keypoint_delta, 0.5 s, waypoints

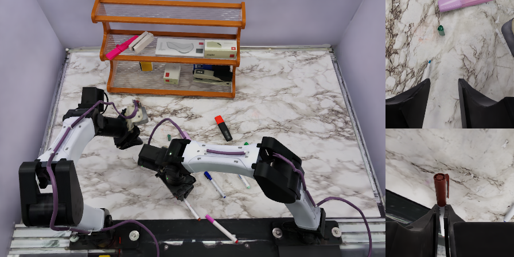R -33 914 274, -8 100 2, 78 5 62, 9. L -170 848 448, 74 62 25, 29 4 -96, 39. Camera 962, 0 87 49, 100 0 0

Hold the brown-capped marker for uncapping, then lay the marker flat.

R539459503463488544455493521 L507499493502500500496500508
